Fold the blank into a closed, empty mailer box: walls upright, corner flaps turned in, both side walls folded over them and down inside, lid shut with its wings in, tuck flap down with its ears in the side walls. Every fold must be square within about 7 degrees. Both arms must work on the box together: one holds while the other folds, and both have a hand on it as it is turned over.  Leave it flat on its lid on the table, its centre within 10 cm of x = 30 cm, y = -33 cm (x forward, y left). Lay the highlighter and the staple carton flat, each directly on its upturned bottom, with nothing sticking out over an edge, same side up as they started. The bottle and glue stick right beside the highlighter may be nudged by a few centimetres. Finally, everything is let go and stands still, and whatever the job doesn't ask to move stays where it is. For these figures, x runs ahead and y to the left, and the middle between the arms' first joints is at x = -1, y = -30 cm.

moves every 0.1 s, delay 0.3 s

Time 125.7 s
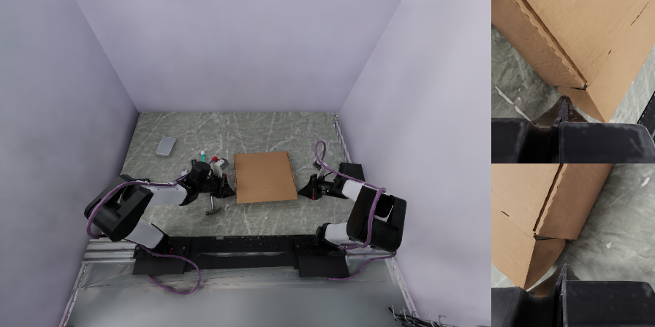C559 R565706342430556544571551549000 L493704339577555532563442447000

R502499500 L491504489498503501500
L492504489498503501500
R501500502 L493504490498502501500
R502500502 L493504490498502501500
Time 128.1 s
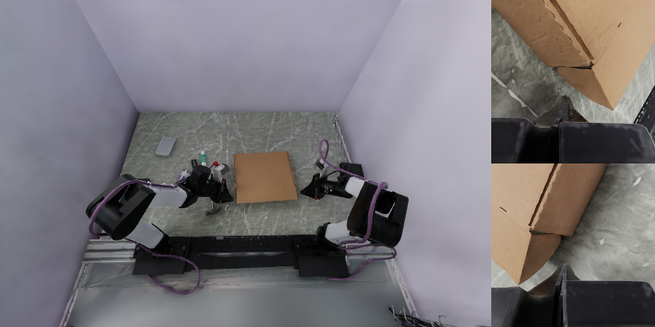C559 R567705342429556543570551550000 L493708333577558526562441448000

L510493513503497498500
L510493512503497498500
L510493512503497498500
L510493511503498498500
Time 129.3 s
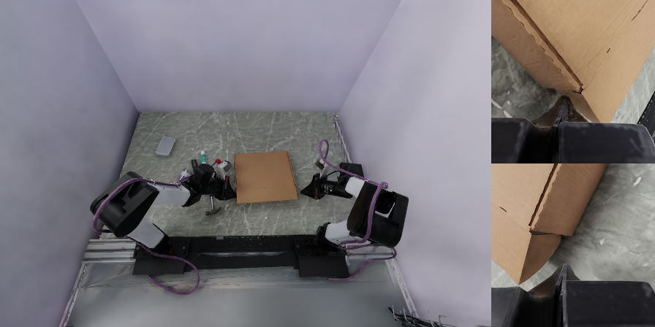C559 R567705342429556543570551550000 L496706337578556530562442448000

R503471500506496494500 L478492497500500501540
R503469500506496494500 L477491496499501501540
R503465499508494492500 L478475494499502500512
R502467493505493491500 L482465487497503502509
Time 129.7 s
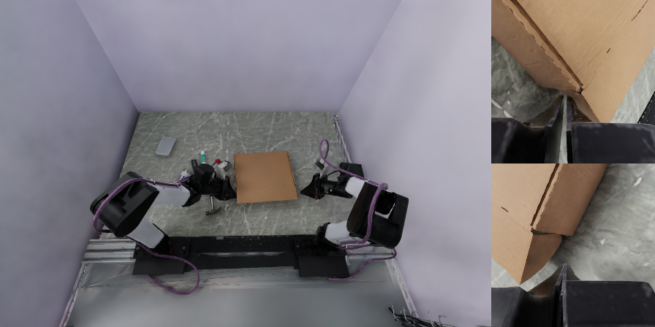C559 R567702342429555544570549552000 L496706337577556531563442448037

R497468491505492489500 L486452485496504502500
R493467491507491487500 L489440490497504502500
R483481488508491486500 L497458502496504503500
R477493487507492486500 L503484511492505507500
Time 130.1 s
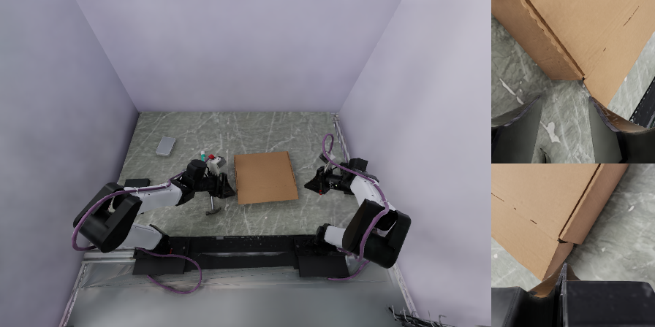C559 R568690344431555547571539559000 L491697338577554533563442448049

R481502490505495488500 L504506510490505508500
R482510493503497489500 L508516515491505508500
R483514497504500489500 L510513519494505506500
R481515499505500488500 L515507526497506505500
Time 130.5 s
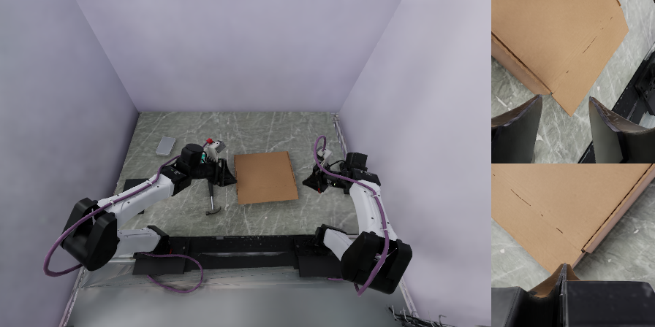C559 R559680340431557545564520574000 L494679345578553533561443445049

R478513500508500487500 L519505531498506504500
R480510505510502487500 L519505531498507504500
R481511508510503488500 L519505528497507504500
R481510509511504488500 L519506528497507505500
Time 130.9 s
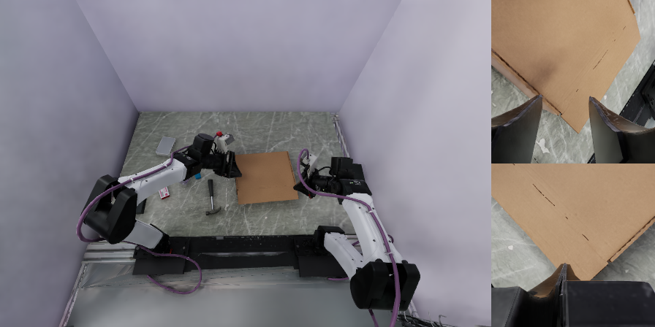C559 R550682335432560541559511580000 L500682355576558530563445446049

R480509511512505488500 L519506527497507505500
R480507512513505488500 L518507525497507505500
R479506513514505489500 L517508526496507505500
R480505515514506489500 L517509525496507506500
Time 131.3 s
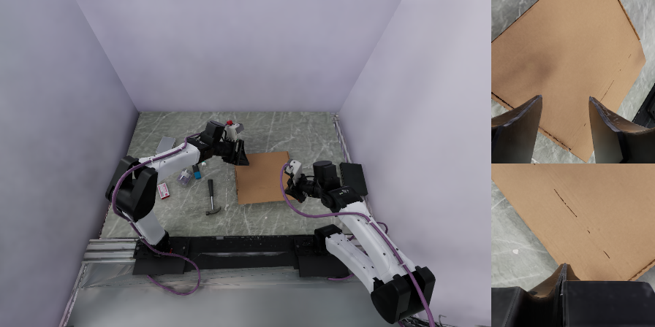C559 R542684332434563540552500585000 L506682367576559528563446444049

R479506515514505490500 L518509524495507506500
R480505515514506490500 L518510523495507506500
R481503516515506492500 L518511522495507506500
R483501516515506493500 L516512519494507506500
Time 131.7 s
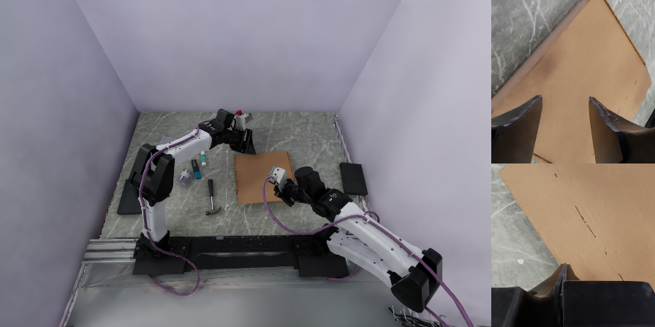C559 R532685329437566541545487589000 L513681380575561527563449441049

R485502518514506496500 L510524510494506506500
R487505519513507497500 L505535501493506506500
R491508520511507499500 L499546490493505505500
R494511518509507500500 L499546488494504504500
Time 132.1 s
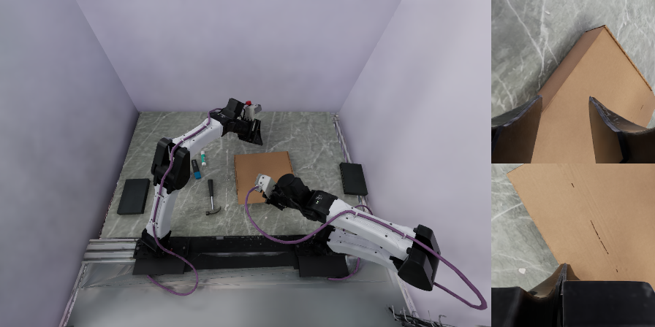C559 R526689328442569543538476589000 L521682393574562525562451439049

R498511516507507501500 L499536488496504502500
R499511515506507501500 L500531488498504501500
R499511515506506502500 L501527488499503500500
R499510514506506501500 L500524488499503500500
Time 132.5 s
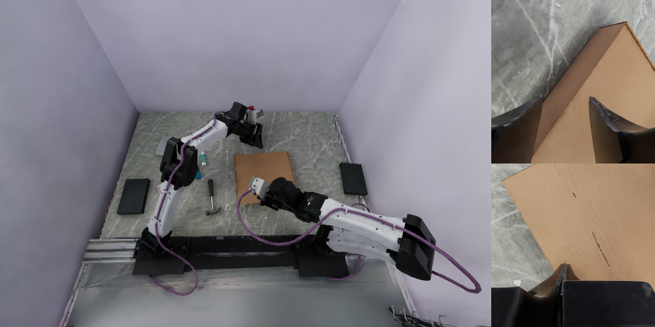C559 R523692329444568547537471588000 L522692393572567521563451440049

R500508513505506501500 L500516489499503500500
R499505513506505501500 L500506494
R501504514506506502500 L499505494
R502506513505506501500 L498505493
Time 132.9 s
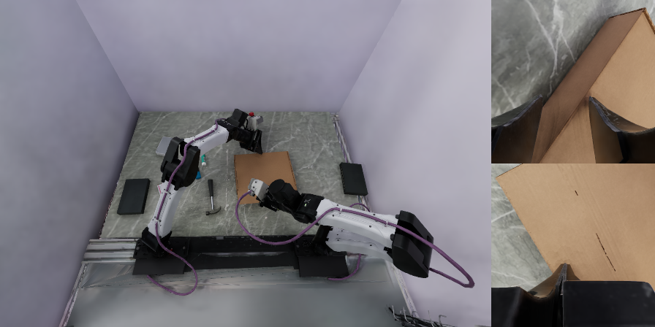C559 R523696330444568547538470588000 L522699391571567520563450440049

R502507512505505500500 L498506492499502501500
R501506513505505500500 L498505492
R502507513505505500500 L497505492
R503506513505505500500 L496505493498502502500
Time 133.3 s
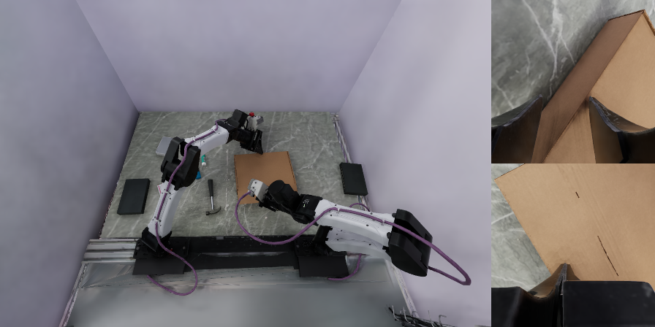C559 R522697330444567548538470587000 L522699391572566520562451439049

R503506513505505501500 L497505493497502502500
R503506513505505500500 L497505493497501502500
R503506513505505500500 L497505493497501502500
R502506512504505500500 L496505493496501503500
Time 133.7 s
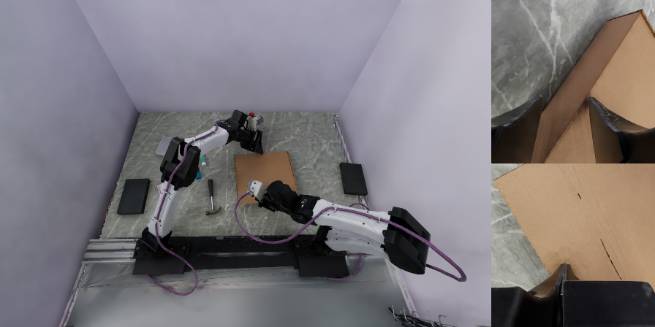C559 R522699331444567548539470587000 L523699391573565521561451438049

R503505513505504500500 L496505493496501502500
R503505513505504500500 L497505493496500502500
R503504512505504500500 L497504494497500502500
R503503511504504500500 L497504495497500502500
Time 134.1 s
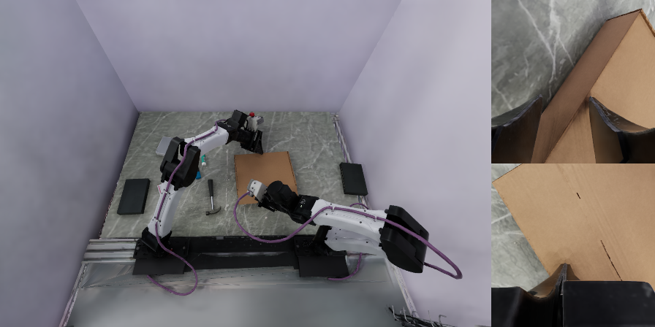C559 R521700331444567549539470587000 L523699391573565520560451437049

R503502510504504500500 L497504496497499502500
R503502510504504500500 L498504497
R502502509504503500500 L498504498
R503502509504503500500 L498504498
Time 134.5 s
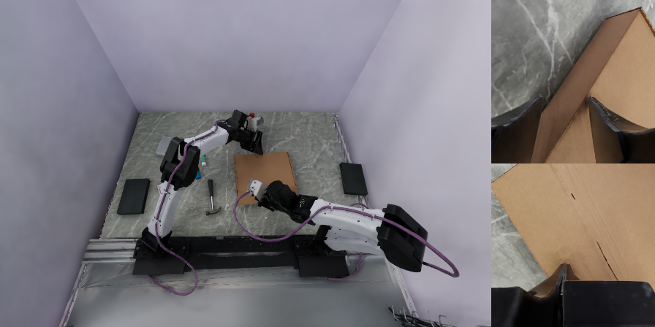C559 R522701332444567549540470586000 L522699390573565519560451437049

R503500507504503500500 L498504498
R502498506503502500500 L498504498
R501498504 L498504498
R500499502 L498504498
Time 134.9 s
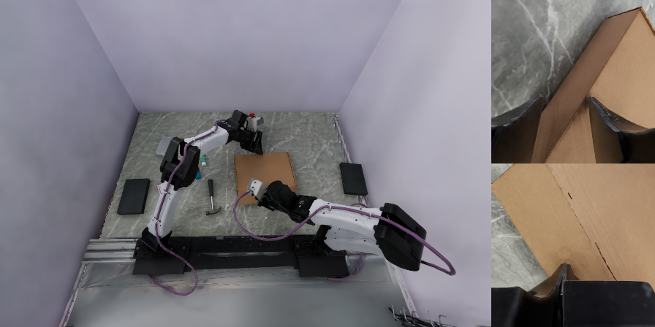C559 R522702333444566551541469586000 L522699390573565519560451437049

L498504498
L498504498
L498504498
L498504498
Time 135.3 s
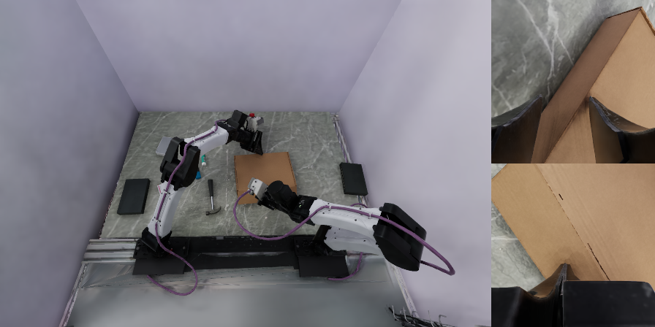C559 R522701335445565553543467584000 L522699390573565519560451437049

R501504498 L498504498
R503509497 L498503498
R503511500 L499504495
R502511502 L499503492
R499507506 L499503490
R497504506 L500504488
R498505508 L502504488
